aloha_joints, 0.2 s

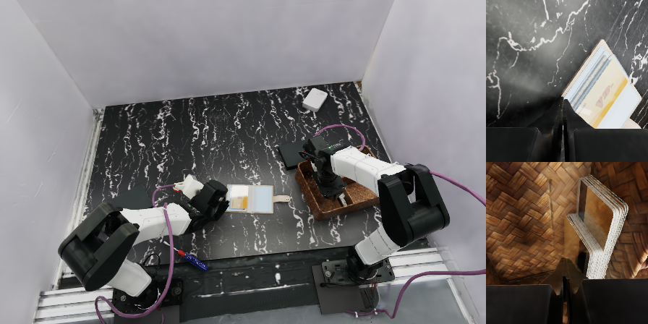R joints 16 88 50 -47 16 1, 232 -286 42, 15 -25 -96, 22 -94 28, 0. L joints -47 88 34 1 -21 -84, 257 69 18, 64 -17 -75, 49 -66 56, 0. Camera -143 26 891, 54 -4 -84, -10 -99 -2
[-0.828, 1.540, 0.592, 0.019, -0.374, -1.458, 0.00, 0.280, 1.539, 0.869, -0.825, 0.271, 0.026, 0.00]

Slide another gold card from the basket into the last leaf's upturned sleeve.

[-0.828, 1.553, 0.588, -0.012, -0.368, -1.451, 0.00, 0.291, 1.453, 0.944, -0.972, 0.264, 0.041, 0.00]
